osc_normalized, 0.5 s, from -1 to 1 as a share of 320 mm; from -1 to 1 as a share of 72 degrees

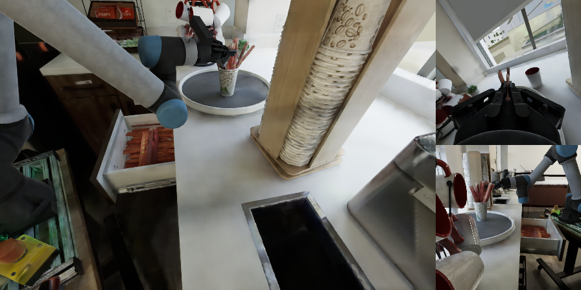R 730 -34 223, 99 -5 -14, -11 -90 -43, 5. Camera 271 -527 403, 47 56 -68, 78 -63 2

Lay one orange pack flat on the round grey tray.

[-0.005, -0.005, 0.010, 0.000, 0.000, 0.000, 1.00]
